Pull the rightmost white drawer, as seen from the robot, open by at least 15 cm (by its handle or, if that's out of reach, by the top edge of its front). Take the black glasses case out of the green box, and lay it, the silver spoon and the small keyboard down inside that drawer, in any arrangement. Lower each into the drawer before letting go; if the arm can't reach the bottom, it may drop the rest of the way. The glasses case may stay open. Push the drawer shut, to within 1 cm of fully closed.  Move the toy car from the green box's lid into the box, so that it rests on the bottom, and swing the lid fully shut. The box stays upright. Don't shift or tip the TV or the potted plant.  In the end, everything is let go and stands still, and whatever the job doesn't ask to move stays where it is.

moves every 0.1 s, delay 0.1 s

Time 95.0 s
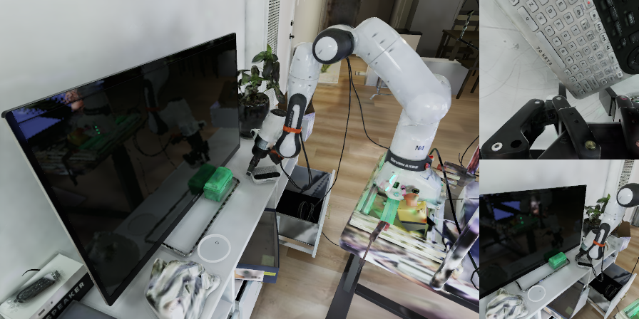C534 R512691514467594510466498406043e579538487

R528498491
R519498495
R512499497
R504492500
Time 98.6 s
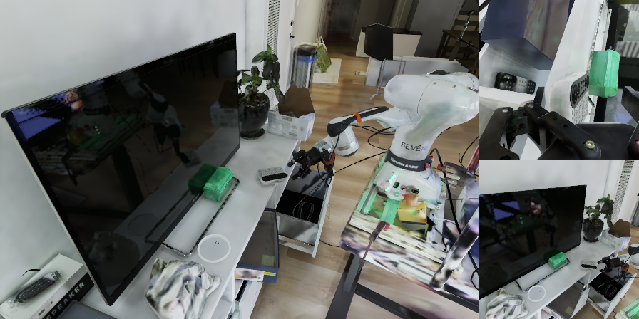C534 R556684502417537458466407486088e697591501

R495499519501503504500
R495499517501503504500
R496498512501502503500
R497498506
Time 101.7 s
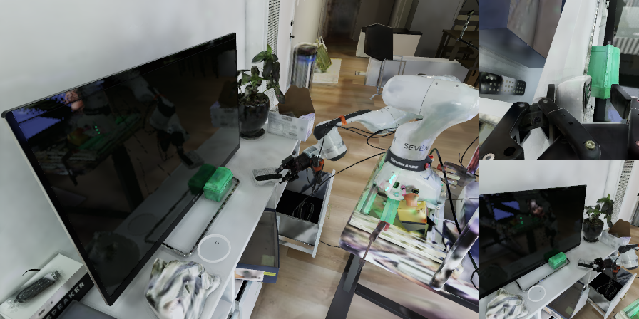C534 R542688499414532460471405488062e686596509

R502496501502500498463
R502492500502499497460
R503488498502498496461
R504484498502498496468
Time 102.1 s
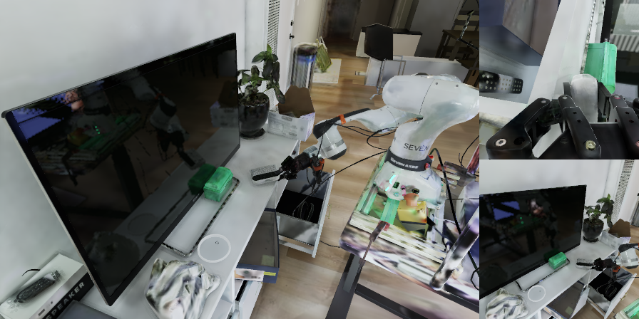C534 R542686500413530461472405488033e686595509

R505481497502499496468
R507478496502499496468e499464511
R510475495501499496490e502462509
R519474492502499496490
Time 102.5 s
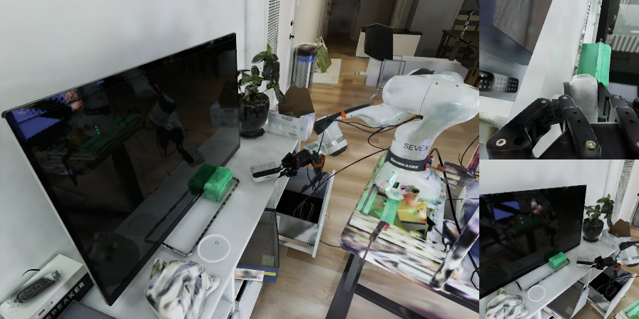C534 R542681500413531461472405488033e687590510

R528474488502498496490
R532475487502499497490
R534476487502500497490
R529481488
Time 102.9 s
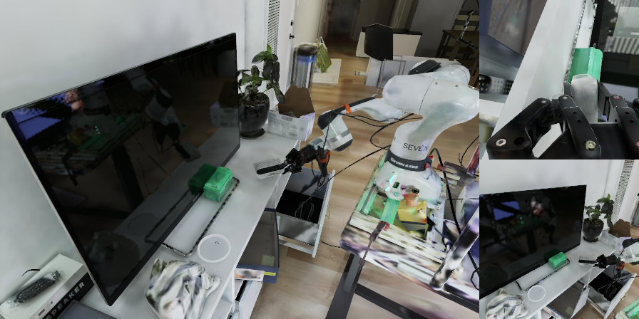C534 R547675498414532460471405487033e690583510

R524486489
R517492491501499497490
R511497492501498497490
R508500494501498498490
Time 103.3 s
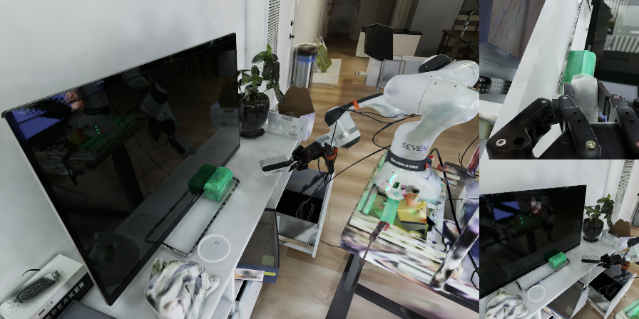C534 R552670496413532461471405488033e696577506

R506501496
R506502496e496488504
R506502496e496488504
R505502497
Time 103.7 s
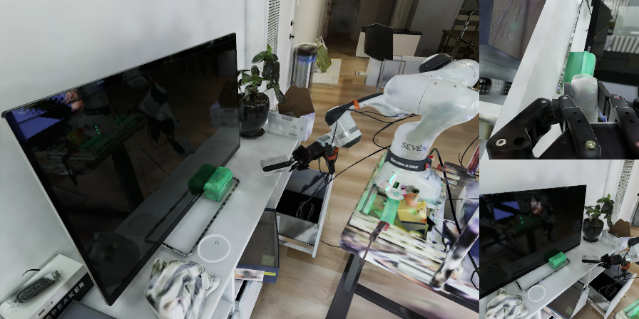C534 R553670496414532461471405487033e696576506

R503501497501498498490
R501501498
hold
hold
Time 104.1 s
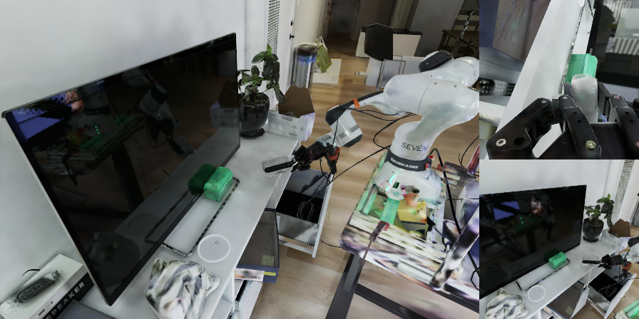C534 R554670495415534460469406486033e695574507

R498500501
R498499502
R498499503
R499499503
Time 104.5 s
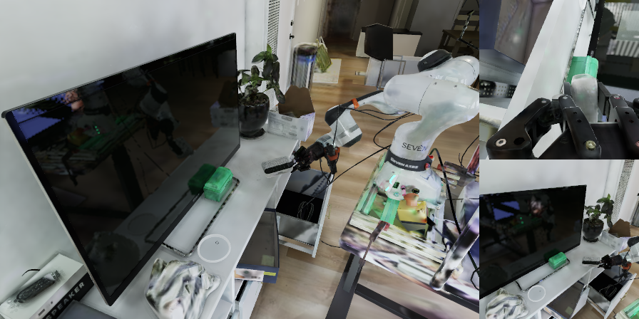C534 R554670494415534460469406486033e695573508

R507498503501502497490
R515497503501503495490
R532495502503506489490
R547491500503508484490
R552493499504509481490
R553495499503510479490
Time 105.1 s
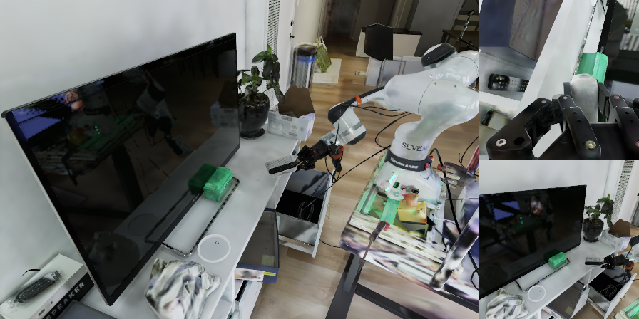C534 R561671496417543465460410484033e696566507

R545503501504511475490
R537509503504513472490
R529518506505514468490
R524524509506514465490
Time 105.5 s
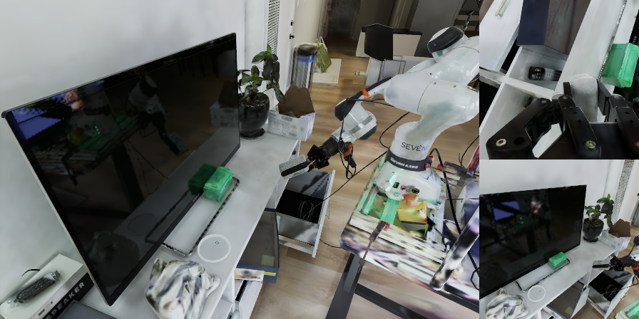C534 R574673497425563477439422486033e693552506

R520529512507514464490
R517530516507514464490
R515541523507513469490
R515554532507513474490
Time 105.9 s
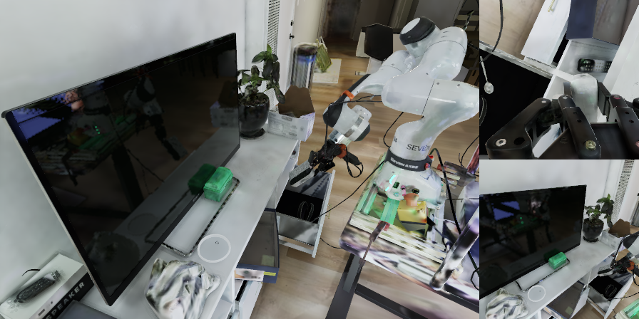C534 R581682498450586490414449492033e670546518

R514570541506512479490
R512579546507511482490
R508583547507510484490e406545505
R504587544506510486490
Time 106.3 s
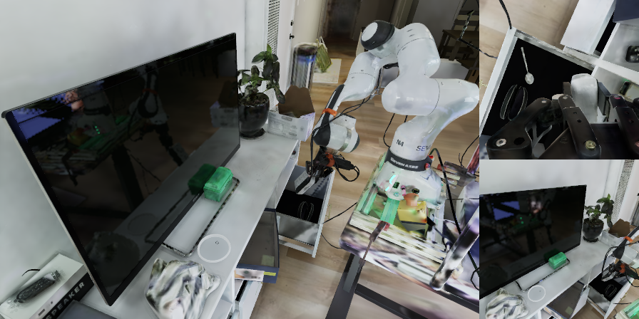C534 R586700506472596498404472498033e638548524

R502588535505509488490
R504589527504508489490
R505587519502507493490
R505585513501505496490
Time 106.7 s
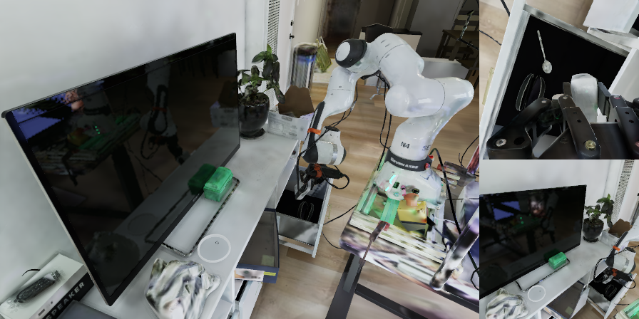C534 R586720516485599504401484502033e618561523

R505583509501504498490e483575491
R506583506501504499490e487575488
R504581504
R502580502
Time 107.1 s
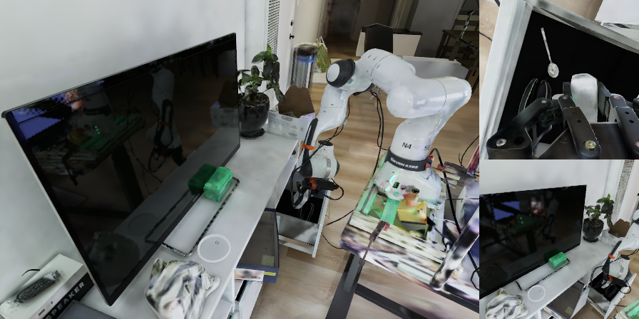C534 R586740519487599504401487505033e613578521

R501573501
R502567502
R504555501
R505544501
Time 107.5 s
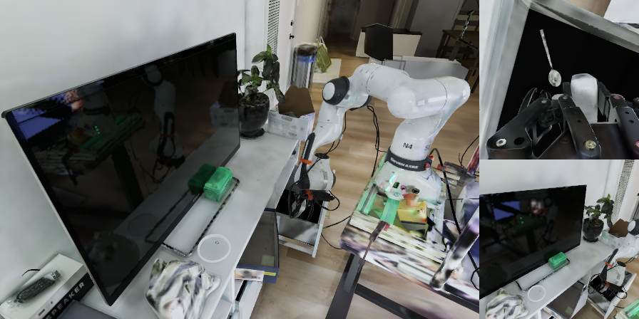C534 R585757519487599504401487506033e611594517

R506532500501500500528
R506522499501500500528
R506516498500500499528e495513492
R507513497500500499520e495510493
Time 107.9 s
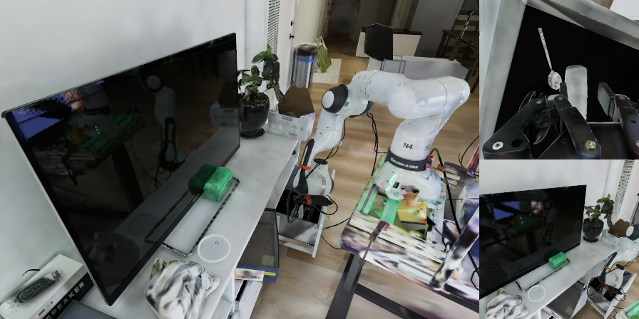C534 R584763520487599506401486506045e611600515

R508513495500499499511
R509513494
R509511494
R506509496
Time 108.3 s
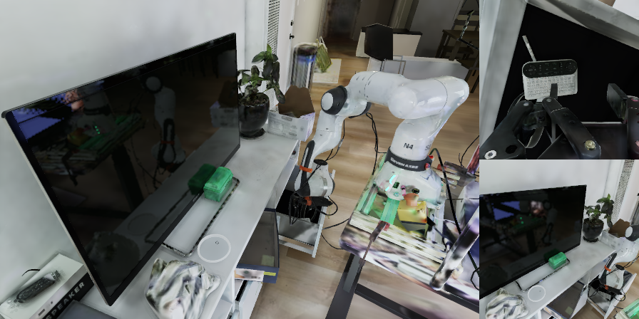C534 R585765520487599506401487505060e610601514

R502505498
hold
R498499501
R499498501
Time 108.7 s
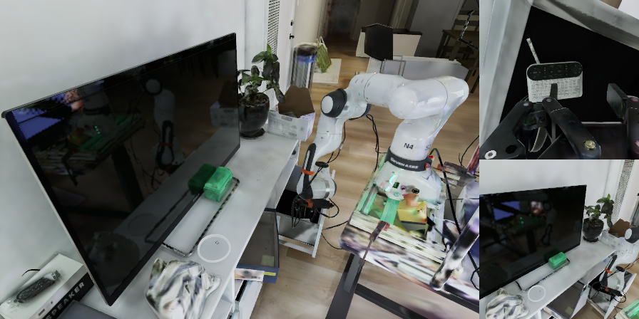C534 R586767519488599506401487506060e610603513

R499498500
hold
hold
hold
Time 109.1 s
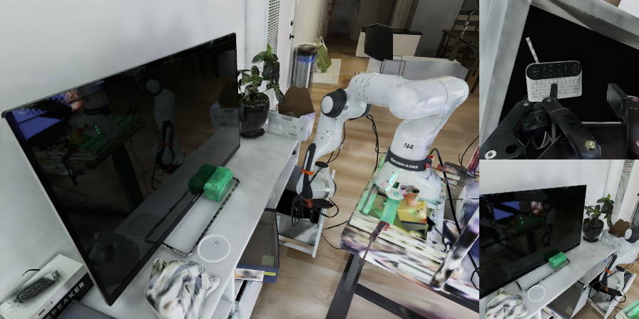C534 R586767519487599506401487506060e610603513

hold
hold
hold
hold
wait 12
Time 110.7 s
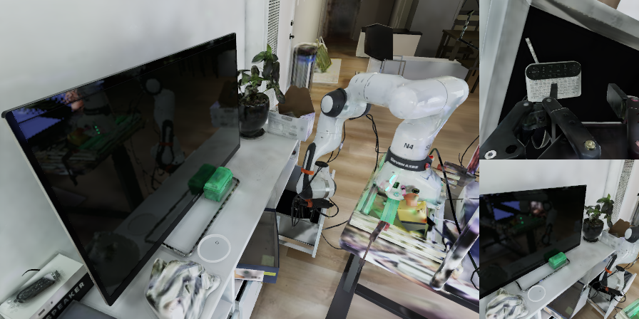C534 R586766519487599505401487506060e610602513

hold
R504492501499501499494
R507484501499501498494
R514468502498501495483
R521455503497501493487
R529445504496501491475
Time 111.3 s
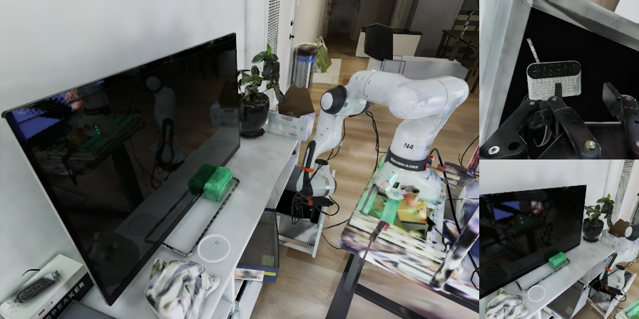C534 R587762519489599505401488506047e609598515

R534439504495500490485
R543445503495500489476
R550452503495499489485e494443507
R559468503495499491488
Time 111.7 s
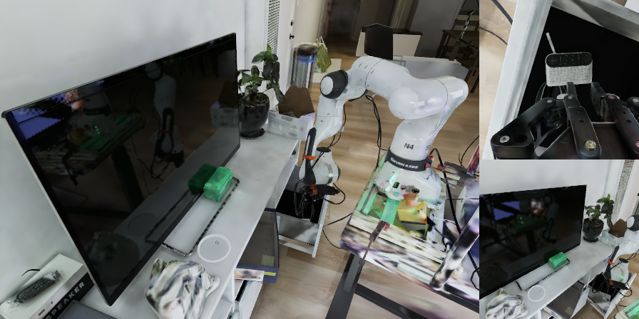C534 R595748522496600502400496507020e607583518

R564482505495499492494
R566493506496499493491e523489511
R565500508496499495495
R558505509496498496492
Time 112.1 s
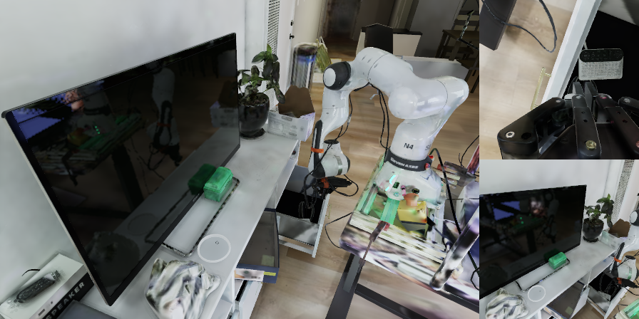C534 R614742523506600499401506508008e610575521

R551509509496497497495
R536516508497497498495
R524523507498497499500
R511533507499497500500
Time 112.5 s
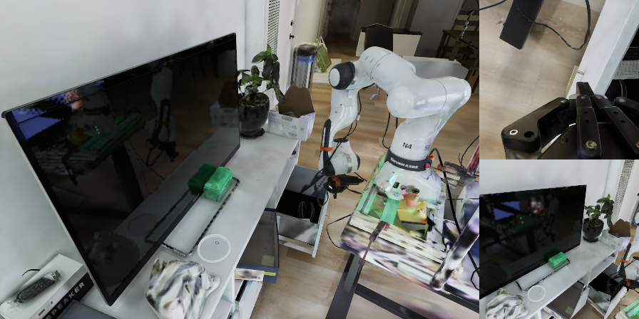C534 R630742525510599496401510509001e617575523

R504541507499496501500
R500544507500496501500
R498545508500496501500
R496538509500497501500
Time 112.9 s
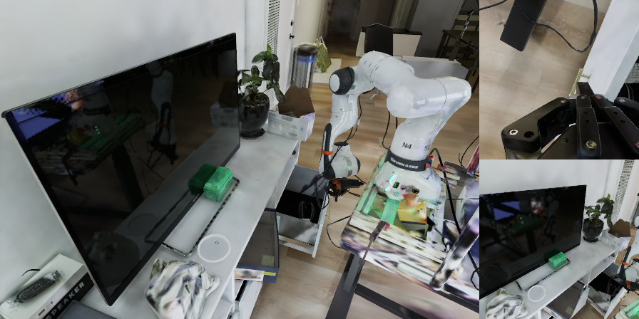C534 R631749525510599495401511509001e618581523

R493531510500497501500
R490523512500497501500
R487518512501497501500
R486514511501497500500
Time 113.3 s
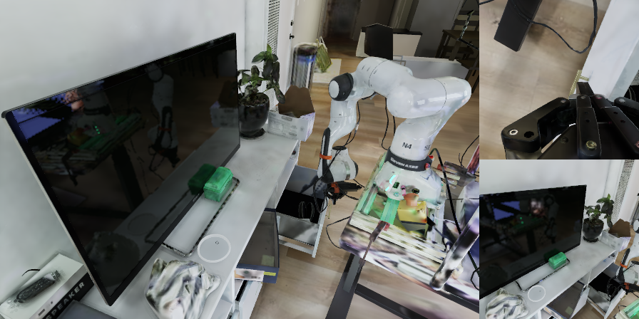C534 R630754526510599495401510509001e618586522

R485513509
R485512508
R486512509
R484512510501498501500
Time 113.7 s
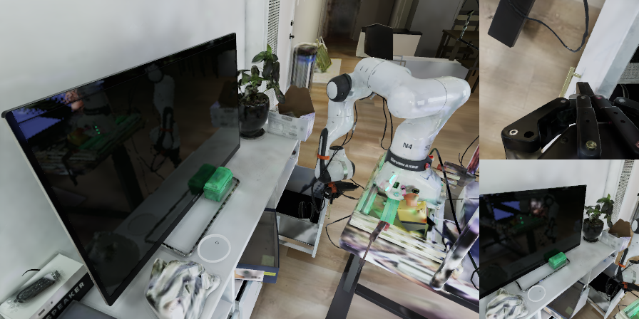C534 R627755528510599495401510506001e616586521

R480512512501496502500
R474512515502494504500
R469512517503491505500
R463512520504488507500
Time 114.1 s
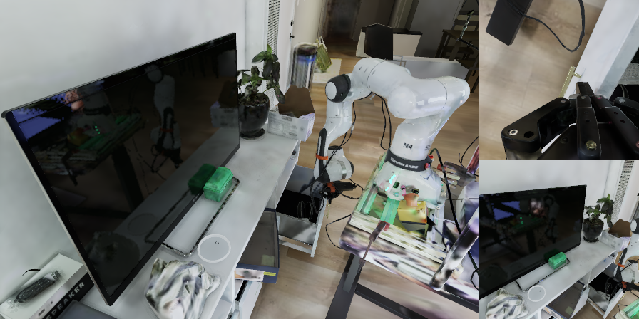C534 R624755529510599496401510504001e614586521

R458511522505485508500
R454511523506483509500
R451511524507482510500
R450511524508482511500
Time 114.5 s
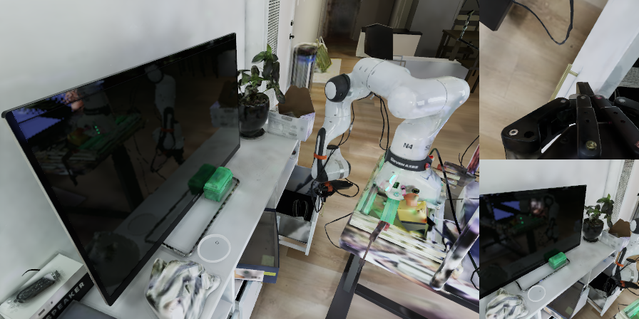C534 R617755533505600499400505493001e614587520

R451511524508482511500
R451511524508482512500
R453511524508482512500
R453511524508482512500
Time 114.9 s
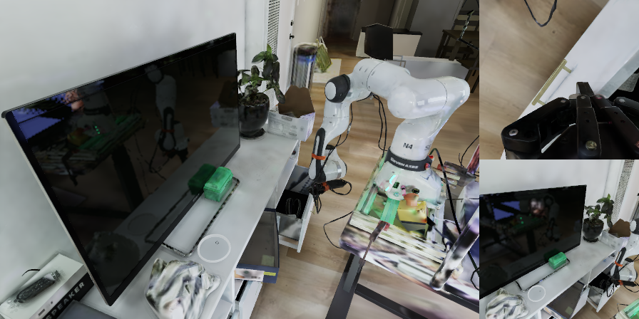C534 R605755537497600504403498476001e614588520

R454510524508482512500
R454510524508482511500
R454510524508483511500
R453509525508483511500
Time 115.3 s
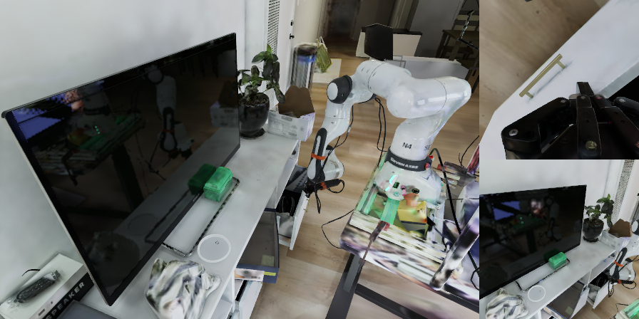C534 R595755541488599507409491460001e617590521

R452509525509483512500
R456509523508484511500
R460508522508486510500
R469508519506490508500
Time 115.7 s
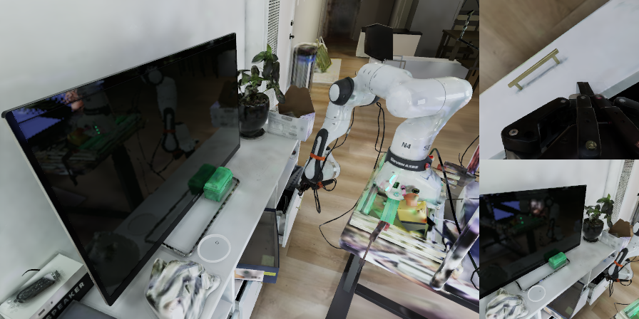C534 R585755546478597509417486446001e620593521

R476508517505494506500
R480508515504496504500
R482508514503497503500
R483508513503497502500
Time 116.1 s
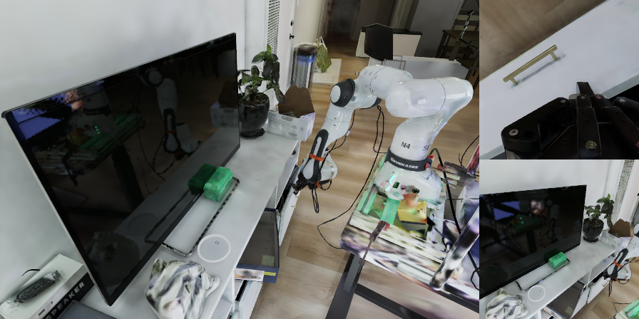C534 R579755548474596511420485442001e621595520

R483508513502497502500
R483508513502498502500
R482508514503498502500
R485508513503498502500
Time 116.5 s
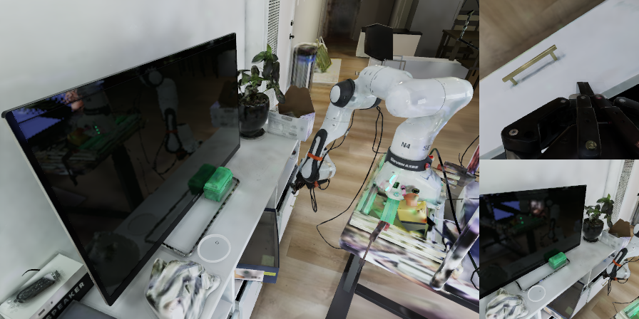C534 R577755549473596510420484442001e621596520

R487508512503498501500
R489508511503498501500
R491508510503498501500
R492508509503498501500
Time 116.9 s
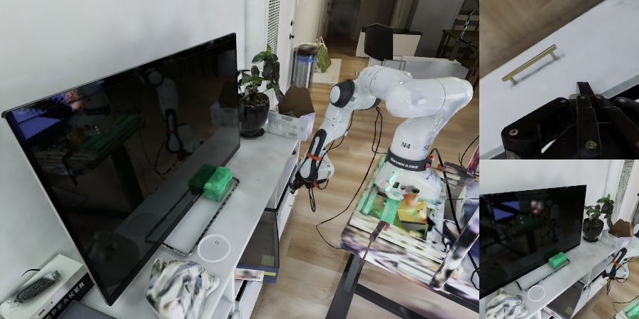C534 R576755550473596510421484441001e621596520

R492508509502498501500
R493507509
R493506509
R493504509
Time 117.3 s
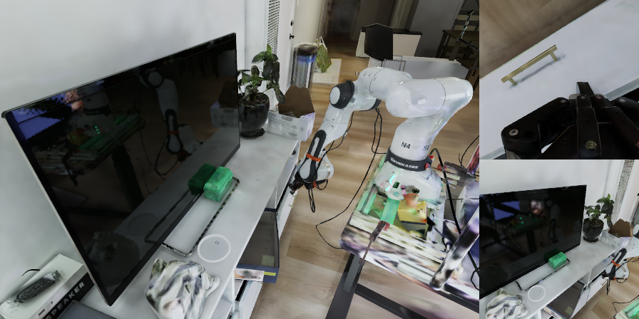C534 R575757550473596510421484441001e621597519

R494503508
R496502507
R498501505
R499500504
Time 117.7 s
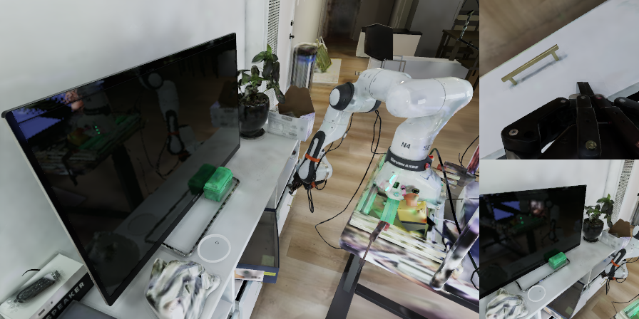C534 R574758551472595511422484440001e621599519

R499499503
R499498503
R499497502
R499497502
R507495499501500501514
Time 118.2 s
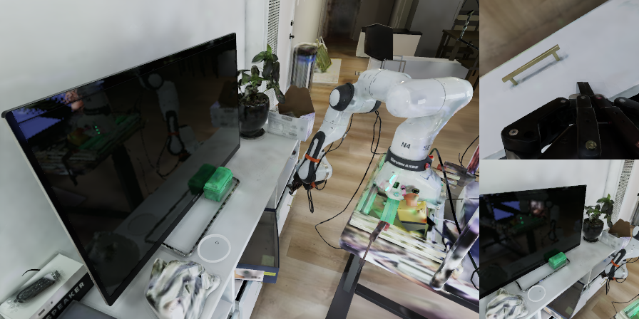C534 R574758551472595511422484440001e621599519

R515493495
R527486489501500501507
R537480482
R541468477498501496511
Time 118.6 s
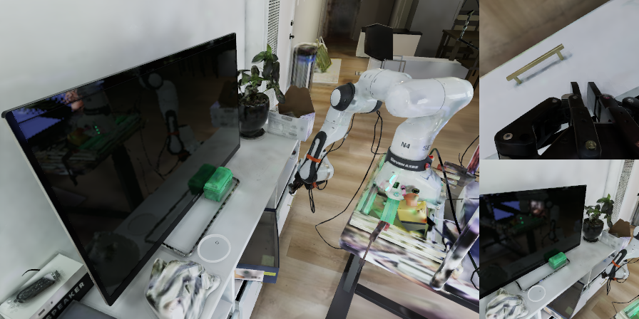C534 R576757552471595513422484440013e622599519

R543457477495501492516
R539444479493501489528
R535434482493502486519
R534433481492503485525
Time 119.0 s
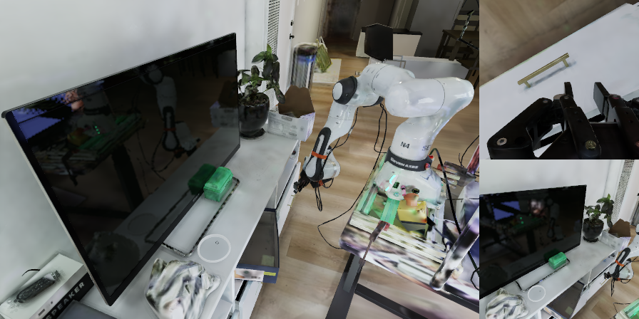C534 R583751549474596512422486439035e623591522

R534435479492504484516
R533444479492504486518
R533454480493505488513
R531467483495505491500
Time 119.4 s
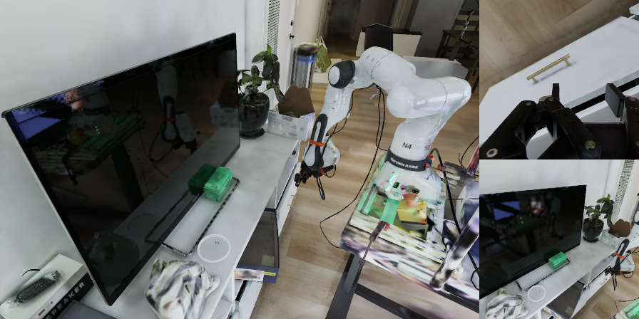C534 R585737548484598507422491439059e616574523

R529477485496505493500
R526484487497505495500
R524487488498505495500
R521488489498505496500
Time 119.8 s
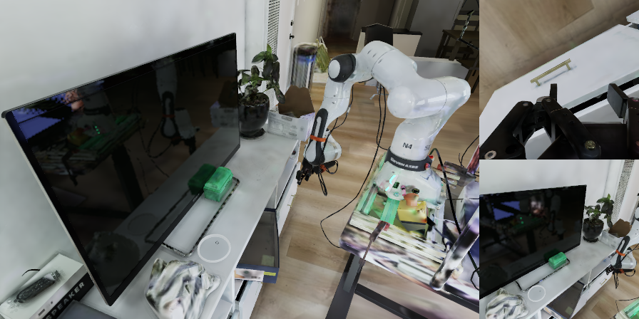C534 R587733546487599505421492439061e614568522

R520487491498505496500
R517488491499504496500
R512491490499503497500
R507495490
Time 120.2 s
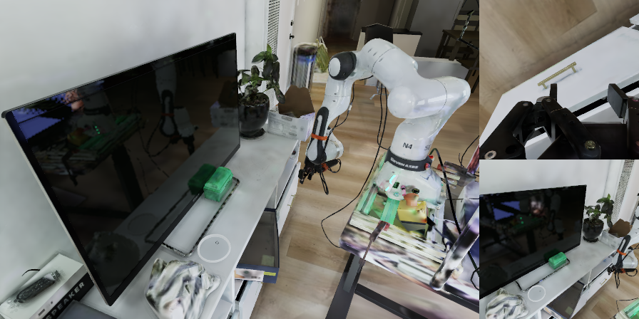C534 R592731546489599505419494442061e614565522

R503499492
R501502496
R500503499
R500503502
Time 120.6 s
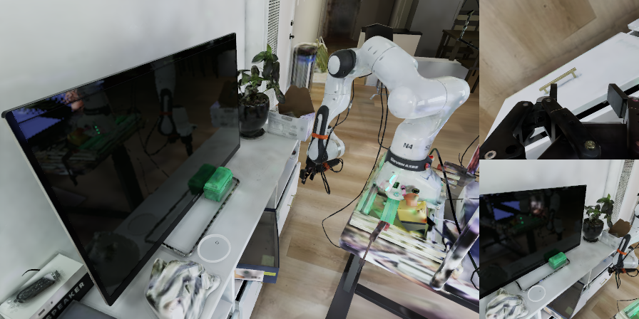C534 R593729543491600504418495443061e612563522

R499503502
R499503502
R498503502
R498503502
R498503502
R498503502
R499503502
R499503502
R499503501
R499503501
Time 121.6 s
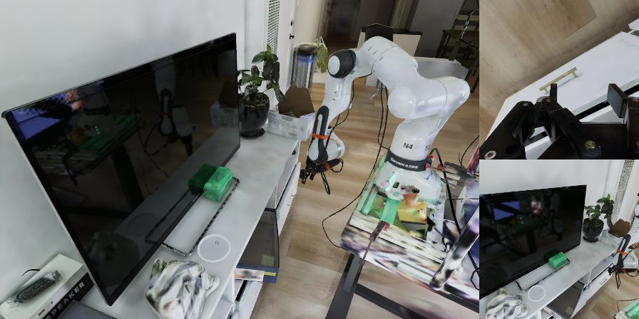C534 R593730543491599504418495443061e612563522

hold
hold
hold
hold
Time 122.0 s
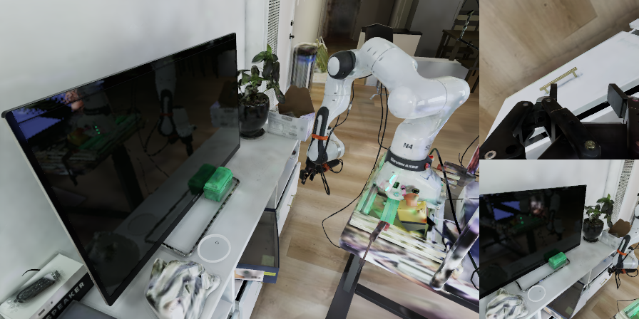C534 R593730544491599504418495443061e612564522

hold
hold
hold
hold
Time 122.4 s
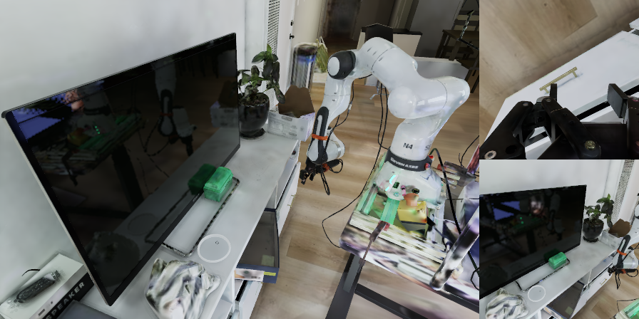C534 R593730544491599504418495443061e612564522

hold
hold
hold
hold
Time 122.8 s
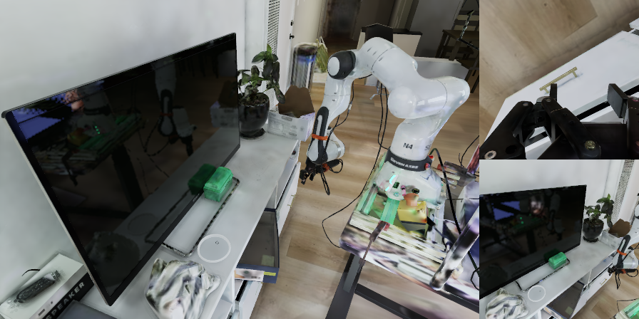C534 R593730544491599504418495443061e612564522

hold
hold
hold
hold
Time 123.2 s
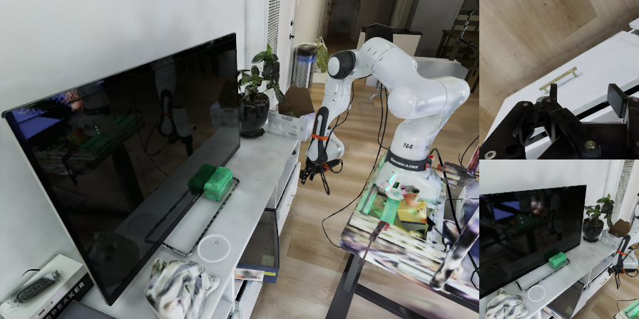C534 R593730544491599504418495443061e612564522

done
